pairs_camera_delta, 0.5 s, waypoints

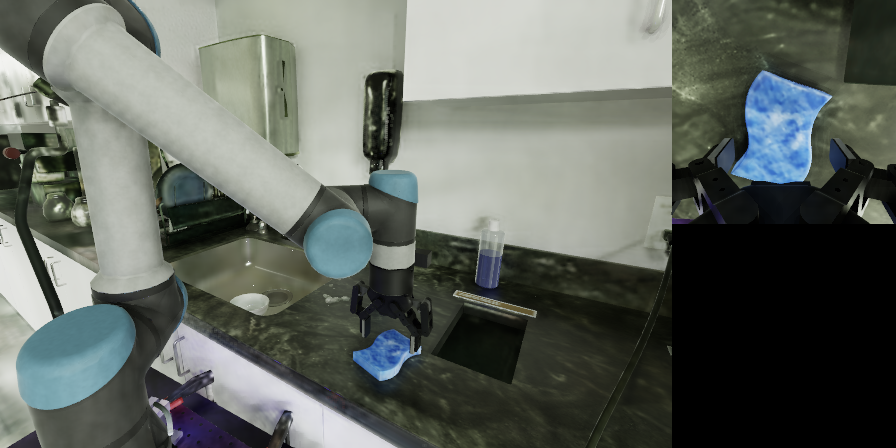R 96 210 595, 2 96 28, 85 14 -52, 85. Camera 410, -1 -96 -28

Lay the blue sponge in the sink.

position x=+0 y=+19 z=+10 rotation rx=+0.0 ry=-0.2 rz=+0.3 grip=-4
